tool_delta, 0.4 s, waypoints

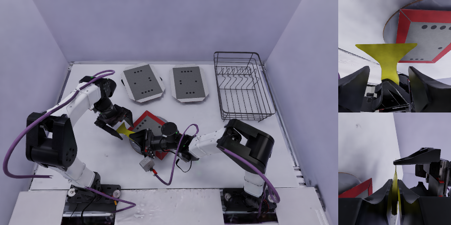R -141 738 329, -98 22 -2, -22 -96 15, 7. L -177 741 365, 21 97 -15, 57 0 82, 63. Camera 855, 1 85 52, 100 -1 0

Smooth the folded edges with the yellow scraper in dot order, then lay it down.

R500500500500500500493 L500500500500500500513
